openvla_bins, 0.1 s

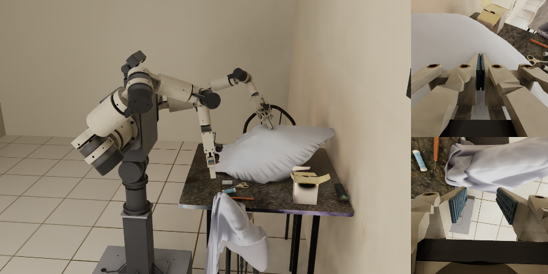R 28 138 1573, 14 93 34, 5 34 -94, 40. L 335 -55 2065, 35 84 -42, -89 15 -43, 0. Camera 876, 0 -94 -34

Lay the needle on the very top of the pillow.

128 128 128 128 128 128 140 128 128 128 128 128 128 0
